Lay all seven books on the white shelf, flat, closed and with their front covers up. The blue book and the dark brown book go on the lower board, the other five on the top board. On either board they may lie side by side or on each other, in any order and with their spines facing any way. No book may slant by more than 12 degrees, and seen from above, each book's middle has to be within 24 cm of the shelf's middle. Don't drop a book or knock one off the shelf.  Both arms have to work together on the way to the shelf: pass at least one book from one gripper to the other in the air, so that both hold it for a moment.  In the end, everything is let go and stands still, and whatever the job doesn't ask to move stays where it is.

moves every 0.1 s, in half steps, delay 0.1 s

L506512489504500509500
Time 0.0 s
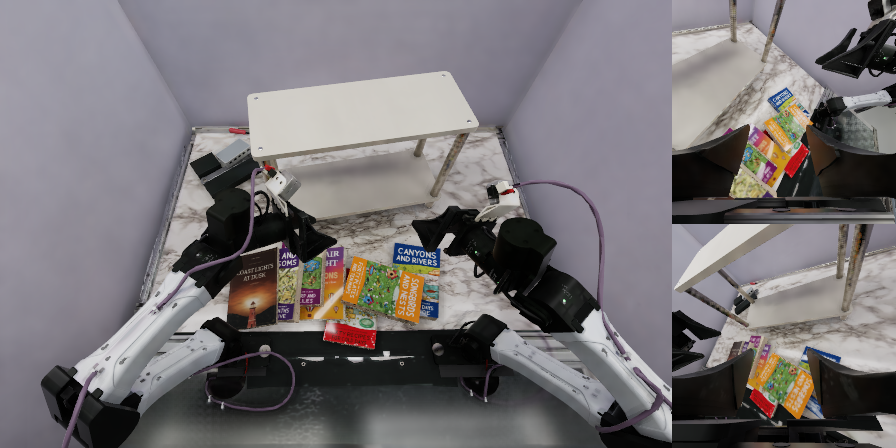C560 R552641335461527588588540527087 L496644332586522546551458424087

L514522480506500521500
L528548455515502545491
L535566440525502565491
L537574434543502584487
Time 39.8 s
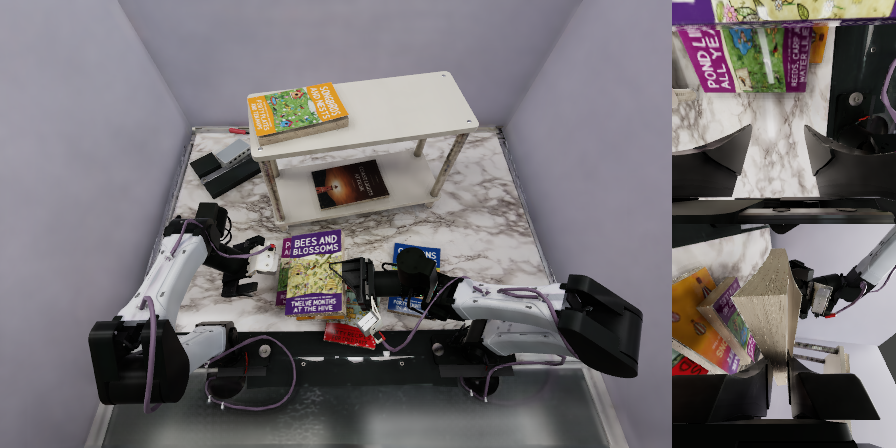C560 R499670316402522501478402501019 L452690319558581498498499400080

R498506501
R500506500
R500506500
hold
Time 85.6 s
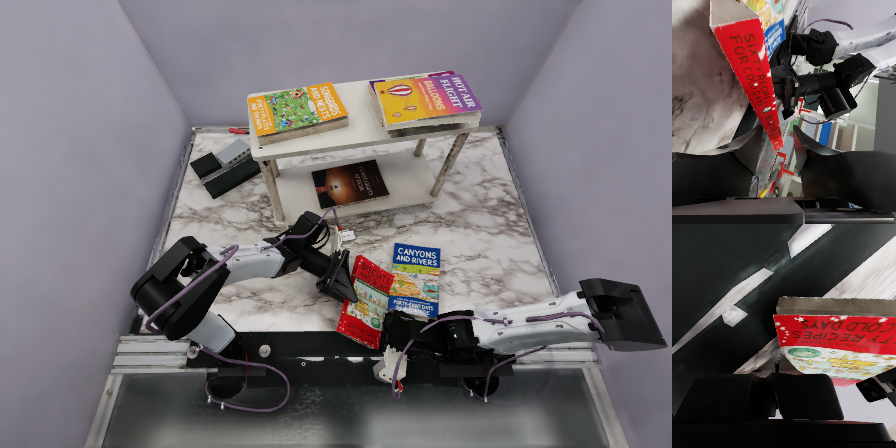C560 R531710298447583519422444528000 L513687305586537464534407486045

L485540499506506521479
L488530502506504515487
L492520507505502509478
L496516512507500506485
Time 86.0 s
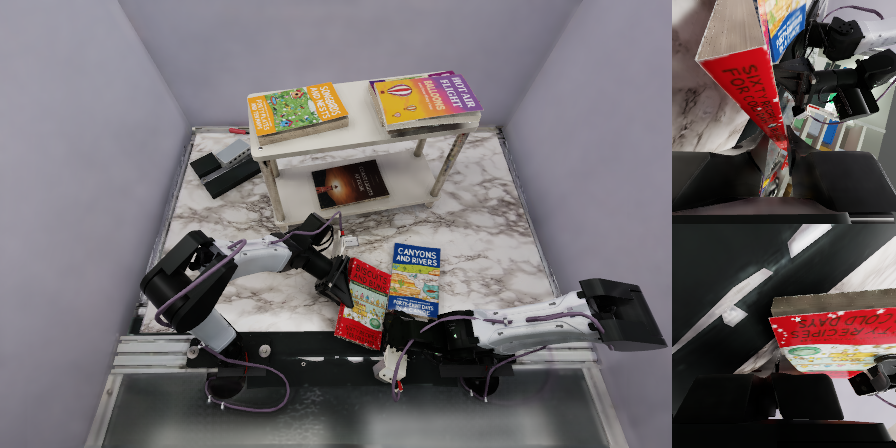C560 R531710298447583519422444528000 L511692304580545461542411484024

L499514513508500503477
L499512515508500499479
L499498515507500495480
L499486515506500493481
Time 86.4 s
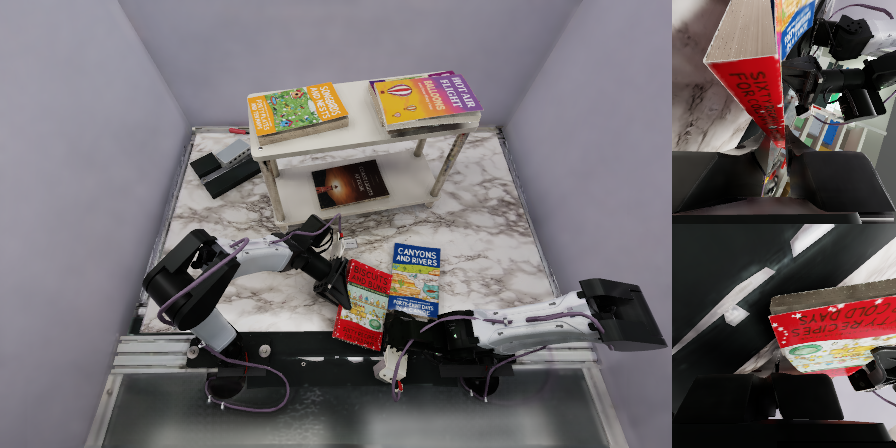C560 R532710298448583519422444528000 L510694303579547460545412484020

L492452514502502484481
L487418516496500474490
L482384515493500464490
L484354513492502456490
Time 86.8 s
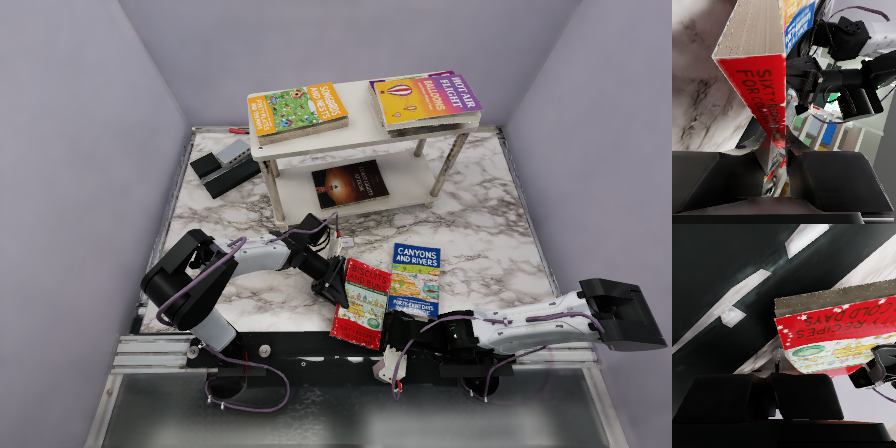C560 R531709298447582519423443528000 L508692305580546461544411486019

R504502500 L487364505492506458490
R504502500 L490382502490508463490
R504502500 L494416500490508474490
R504502500 L496440500491506482490
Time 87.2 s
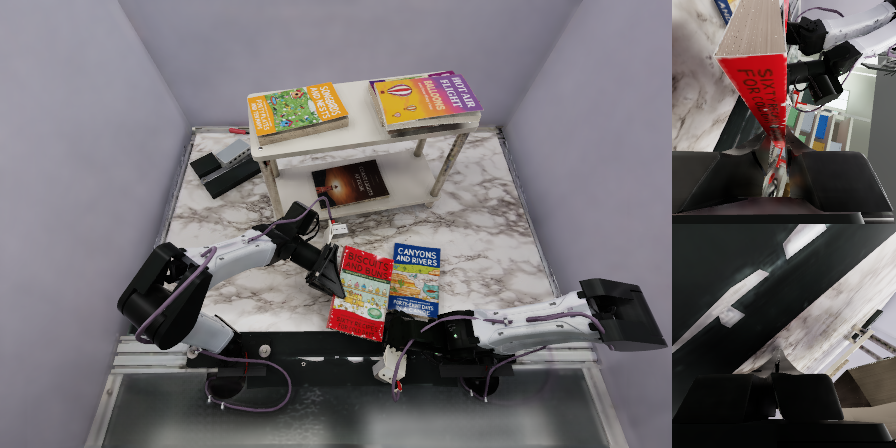C560 R531709298446582519423443528000 L506678306586533460530405488019

R504504500 L498452501495504487490
R504504500 L500456504499502485490
R504502500 L500458506501502487490
R504504500 L500458506501502487490
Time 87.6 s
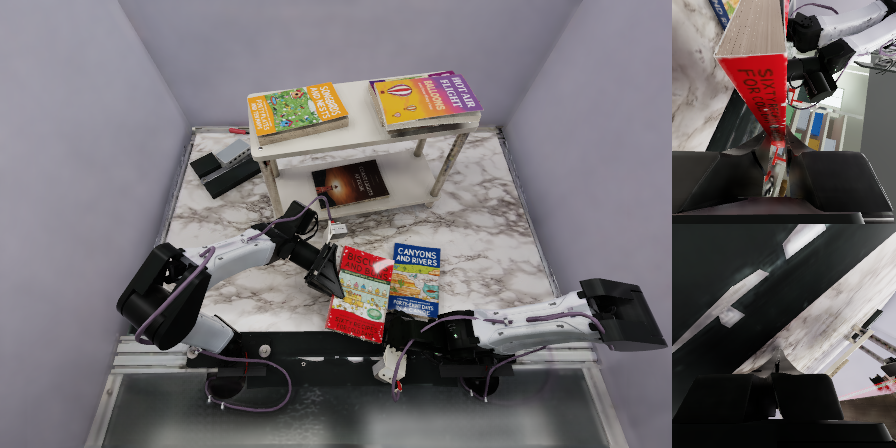C560 R531709298446582519423443528000 L506676305586530459530405492019

R504504500 L500462506503504486490
R504502500 L501472504503502490490
L500486500
hold
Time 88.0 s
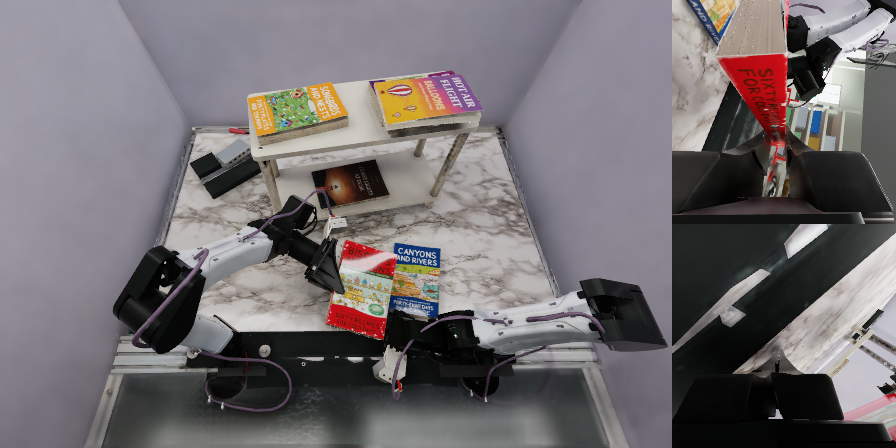C560 R531709298447582519423443528000 L506671306587525458523403490019

L499504498
L500506500
L500506500
L500506500
L500506500
L500506500
L500506500
L500506500
L500506500
L500506500
L500506500
L500506500
L498506501
L498506501
L500506500
L493494505500490500490
L487482511500480500490
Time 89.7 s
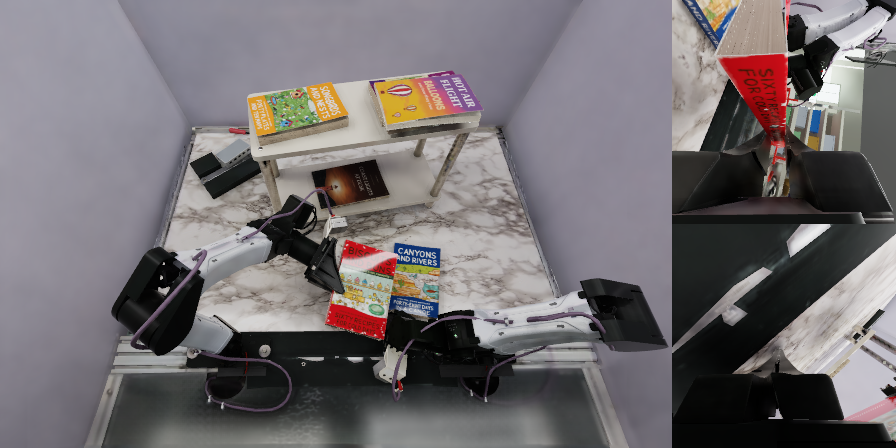C560 R531710298447583519422444528000 L506670306587525458523403491019

L473454525502456499490
L466424539506436498490
L465396548507422497490
L471380554506414498490
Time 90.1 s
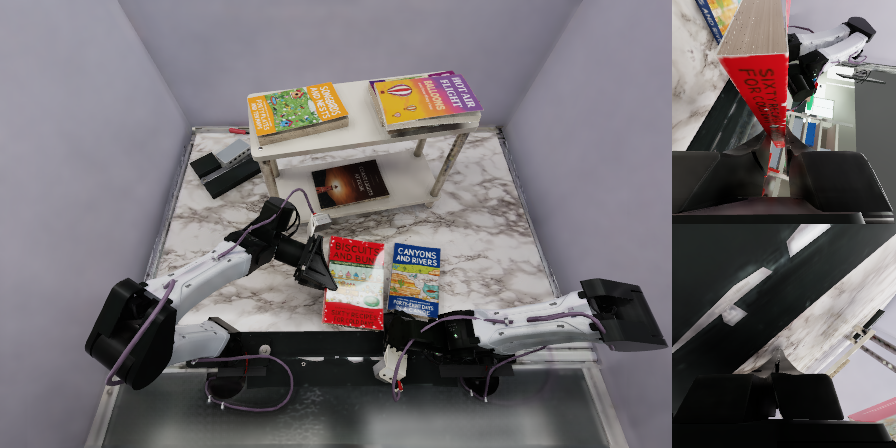C560 R531710298447583519422444528000 L501664307594525476525403496019

L484366553499412498490
L491360555494408500490
L496342557491406499490
L498318556494402500490
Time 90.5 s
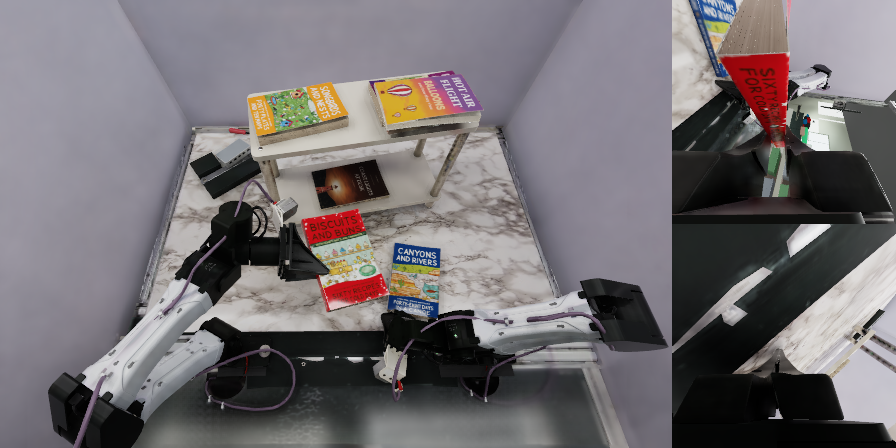C560 R531710298447583519422444528000 L497645310596524513524403502019

L494314562497400499490
L486326574499394498490
L476354599499386498490
L469374619501380497490
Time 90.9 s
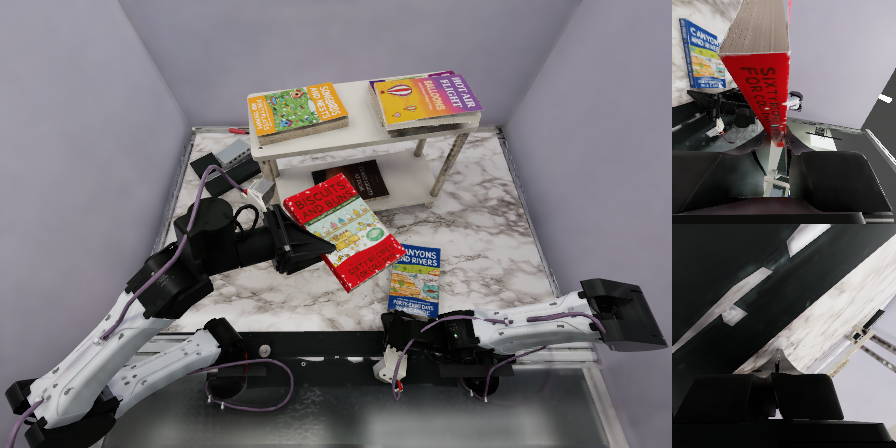C560 R531710298447583519422444528000 L499617310587523543521403510019

L462394641501376497490
L454400653505374496490
L443402659510380492490
L436410656515390488490
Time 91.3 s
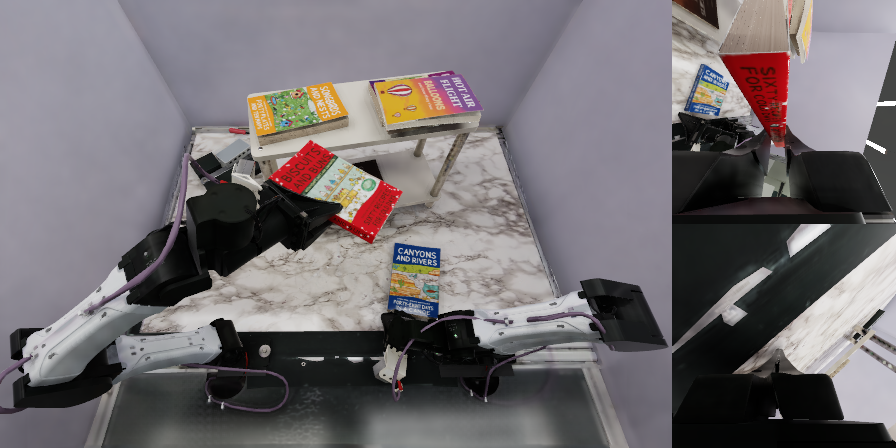C560 R531710298447583519422444528000 L501607324560530574521405522018

L427420650516408487490
L425426651518420486490
L431440653518434486490
L442450651518448486490
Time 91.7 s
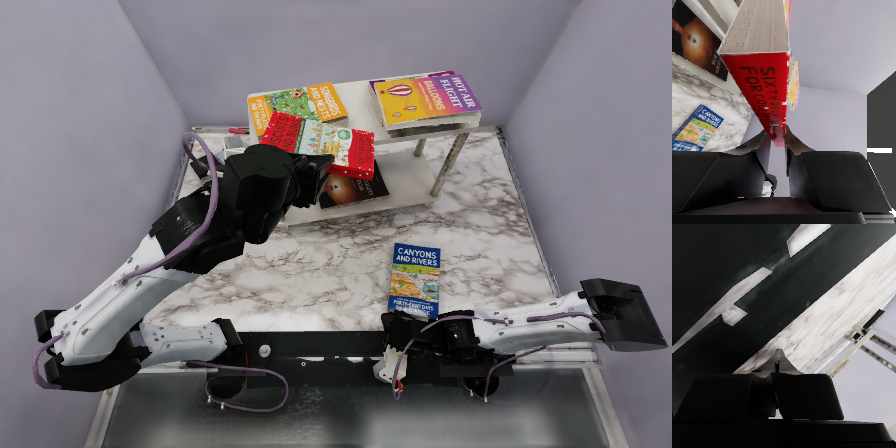C560 R531710298447583519422444528000 L495603345527531591514405528018

L453452649520458486490
L463444647522466485490
L469458626523472487490
L472480605521476492490
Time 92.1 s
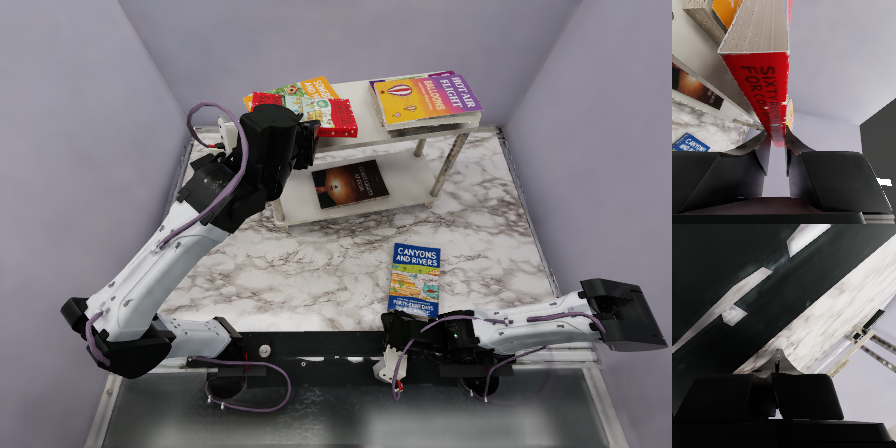C560 R531710298447583519422444528000 L489605367510531595507405530018

L481502563521484494490
L487522537518488495490
L489526521512488498508
L484522513505490502500
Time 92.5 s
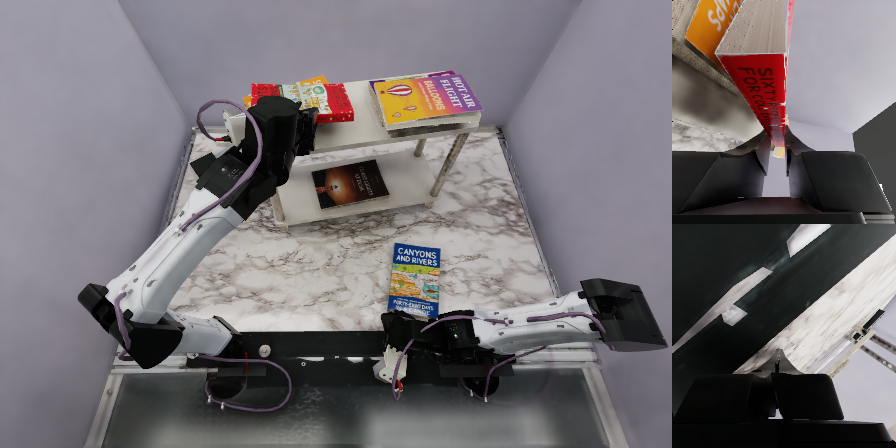C560 R531710298447583519422444528000 L488608376507526596501403526018

L484516513493488505514
L484516513485488506510
L484512513479488506516
L484498513477488502507
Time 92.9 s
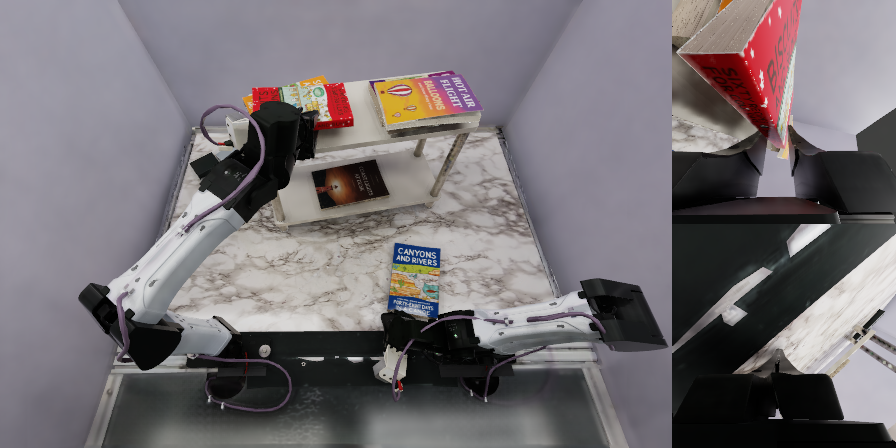C560 R531710298447583519422444528000 L488612376507531595503405530030

L482492509479488502510
L481496505477488502500
L480506499477490502506
L481510496480490503500
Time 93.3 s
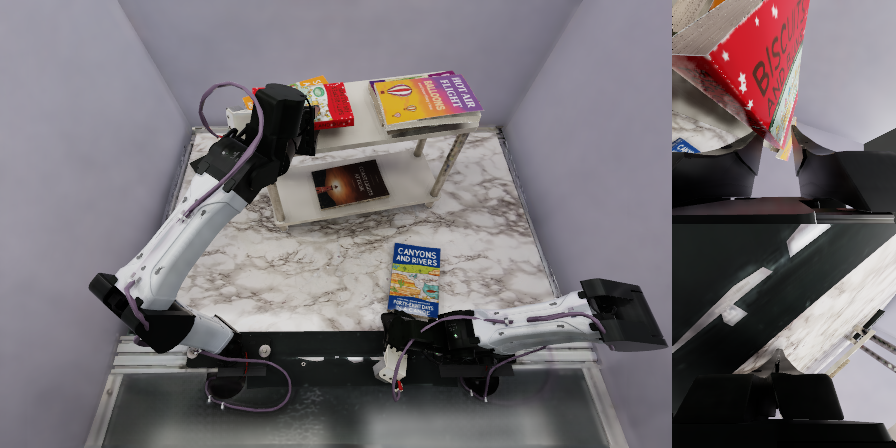C560 R531710298447583519422444528000 L489611377507542591503409541041

L479514485486490503500
L481512477493488505500
L483502468501488504500
L483492457505488502500
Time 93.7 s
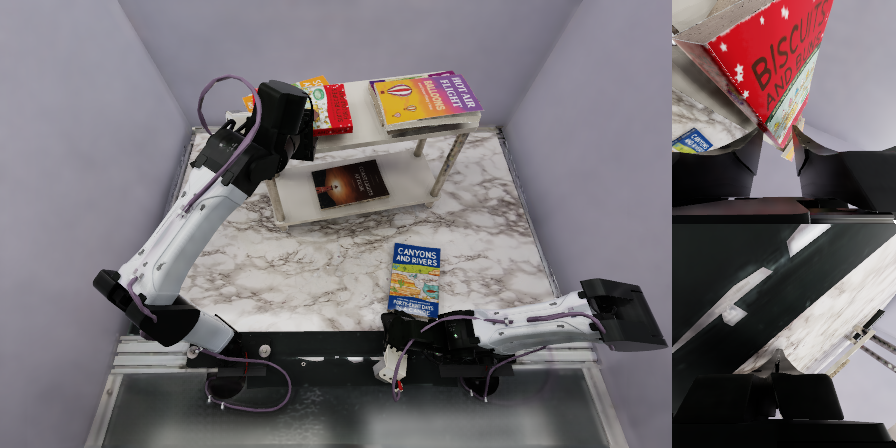C560 R531710298447583519422444528000 L488614374507551586503414550043

L481476441508488503500
L477466436508486503500
L475474447505484507500
L474482461504482509500
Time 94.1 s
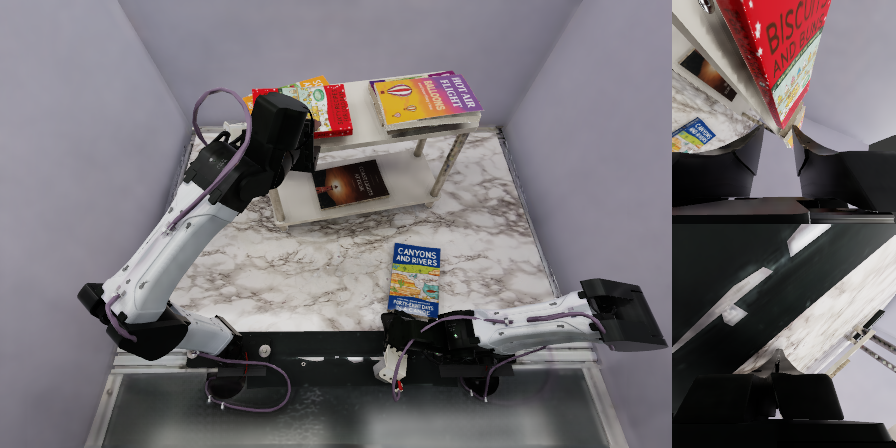C560 R532710298447583519422444528000 L490611364510549586502413549043

L472486483504480509500
L471484496507482508500
L469484503507482508500
L472486506509484507500
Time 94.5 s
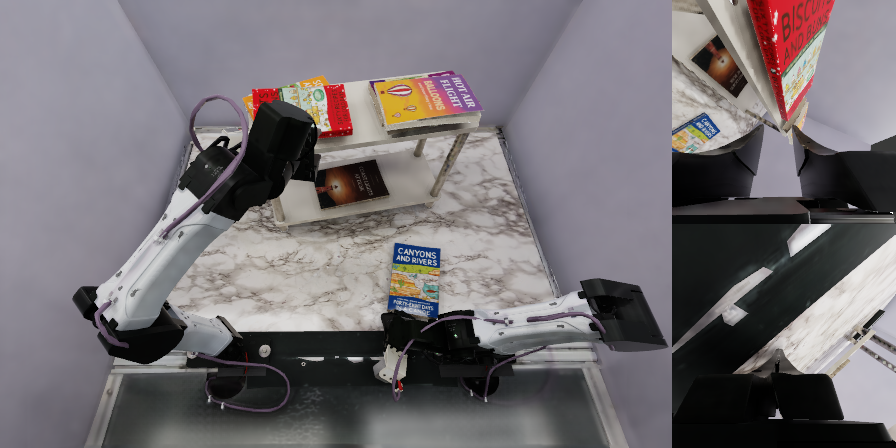C560 R532710298447583519422444528000 L490611360509551585502414551043

L472484506509484507500
L475484507509484507500
L477484507508486505500
L481486505506488504500
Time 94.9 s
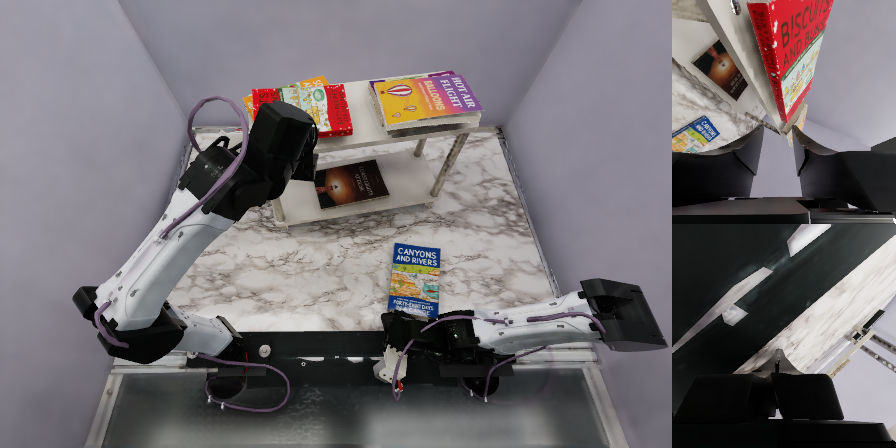C560 R532710298447583519422444528000 L488611360506550586502414550043

L485492506506492504500
L491496504503494503500
L497502503
hold
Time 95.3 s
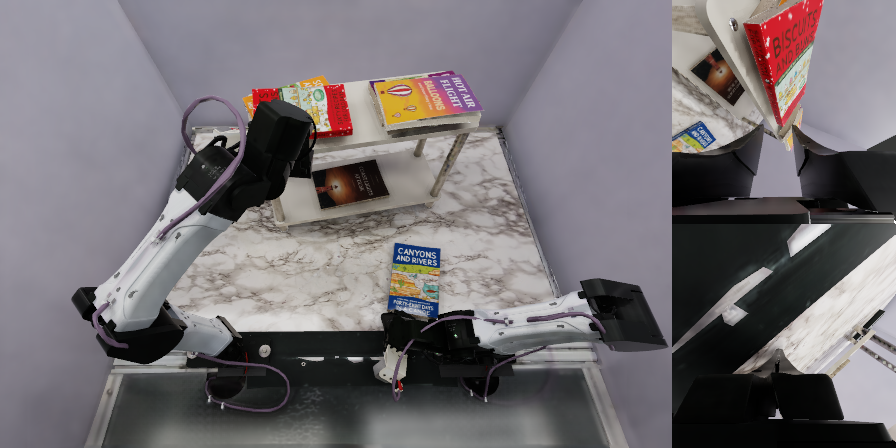C560 R532710298447583519422444528000 L486609361501548588501412548043

L503504501
L504504500
L504504500
L504504500
L503504501
L503504501
L503504501
L503504501
L503504501
L503504501
L502504499
L503502501
L503502501
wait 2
R500484500 L510516487496510501500
R501468502 L517528478494518502500
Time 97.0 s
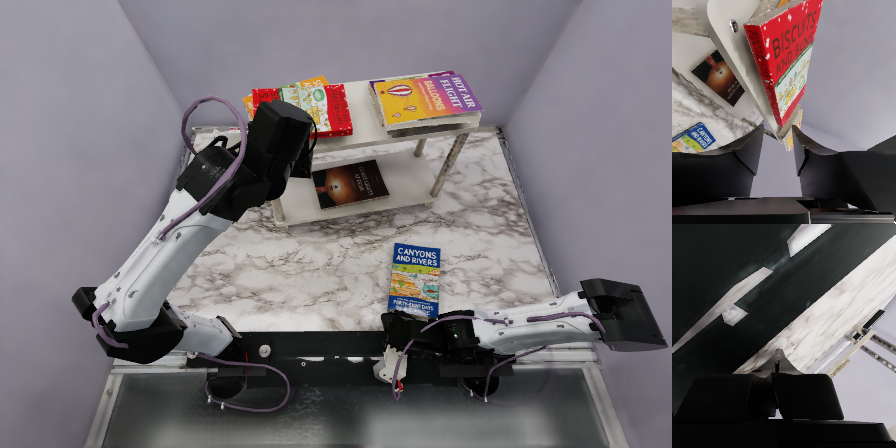C560 R532710298447583519422444528000 L486609361501548588501412548043

R516446509487522499500 L531558452491534505493
R525426516475544497500 L544570430490548506493
R544426524458578497500 L556578416489560504490
R564444522441600493500 L563578418491564504494
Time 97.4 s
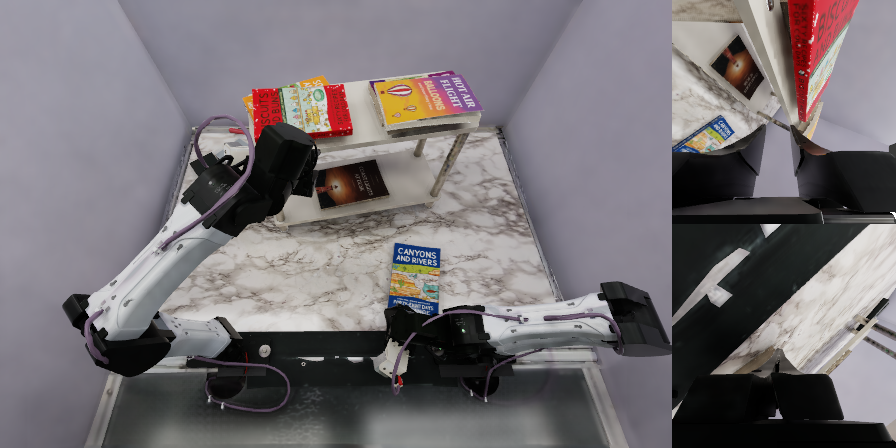C560 R533702301448582522427443539000 L489621354511554583512416553037

R584470519430616491500 L572584425493568503491
R593478513422624492500 L578592429493570503494
R588482507420628499500 L582596436496572500491
R582482501419628506500 L586594439497572497495
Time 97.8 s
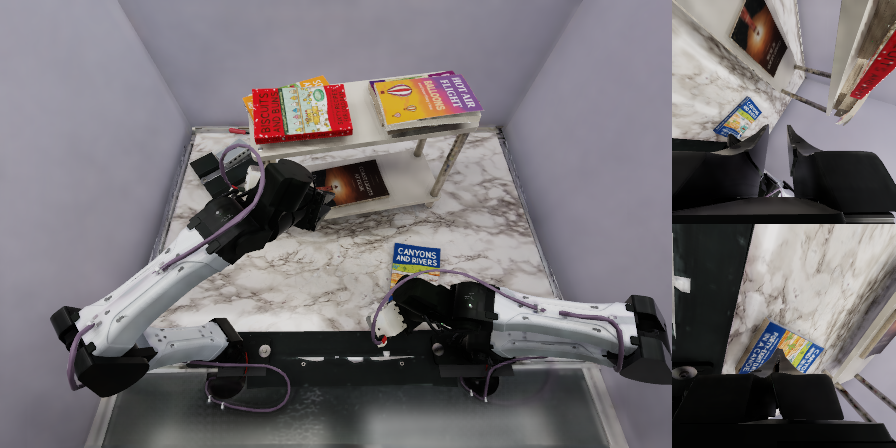C560 R545694309462590523471465589000 L498640341535563569533422553025

R574484497420628514500 L587592443502572493492
R567484496422628519500 L591588446503574490495
R559484497423628528500 L593590453506574487491
R550484496425628533500 L598594460507574484494
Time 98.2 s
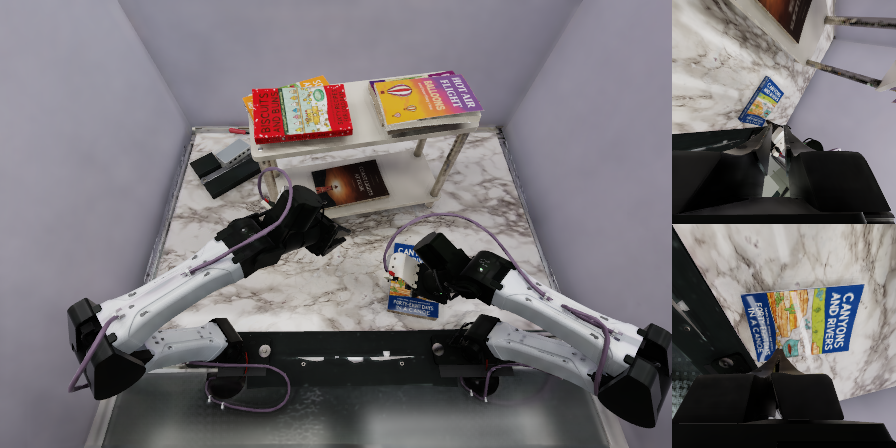C560 R557693313468593517531493595000 L507657334552566554548425546017

R544486498428628541500 L601604467509574484492
R539486502432626546500 L602608471510574481500
R535488508437626552500 L603604477512574476495
R531490514441626557500 L602598482513574473500
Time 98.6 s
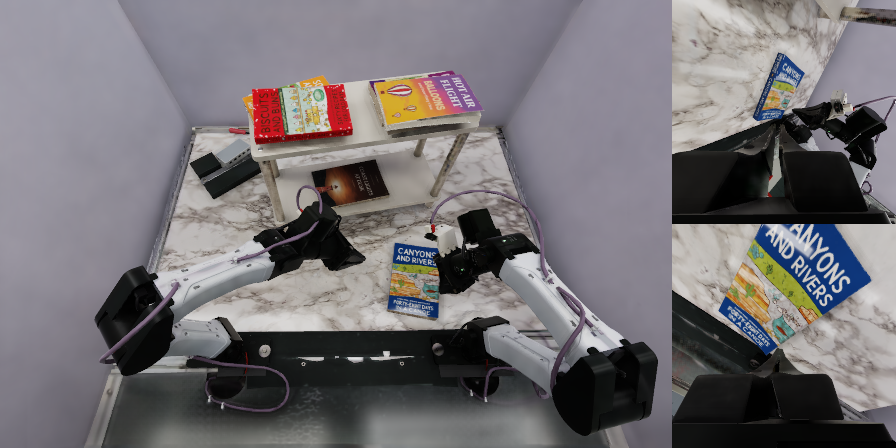C560 R569694316463592513583526549000 L518679329567567532559426532006

R523498515451614555500 L589588487515564473495
R516508513458600553500 L577578489515554473500
R498528505469568542500 L553556492516538475500
R489544504480542531500 L537544496515526477500
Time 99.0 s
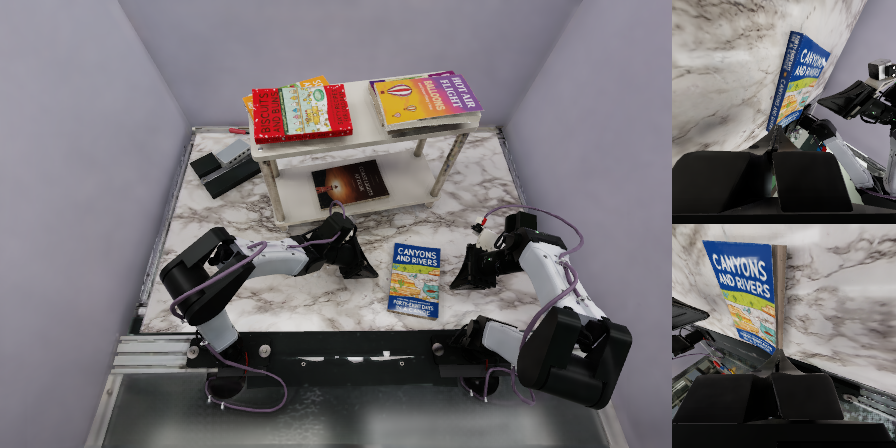C560 R577696318453587518586549486000 L529699327576563512561423517000

R483542506491520521500 L525524497512518482500
R485534510497510514500 L517512500509512486500
R490516513502506510500 L513500499506508489500
R490504513502504510500 L509496496505508492500
